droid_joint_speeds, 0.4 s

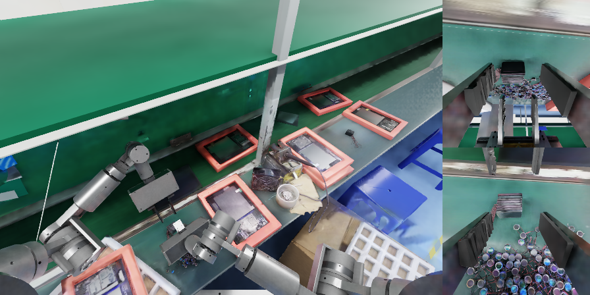R joints 121 -110 -131 -60 -13 65 26, 385 156 51, 51 40 -76, 62 -79 0, 50. L joints 51 84 -62 -72 -48 111 -90, 450 209 50, -39 -31 -87, 62 -79 0, 49. Torso joints 64. Base. Camera 61 0 842, 69 -1 -72, 0 -100 1

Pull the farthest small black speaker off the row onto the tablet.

[0.02, -0.03, -0.02, 0.08, -0.01, -0.05, 0.02, 0.48, 0.01, -0.01, -0.01, 0.01, 0.00, -0.01, 0.01, 0.50, 0.000, 0.000, 0.000, 0.000]
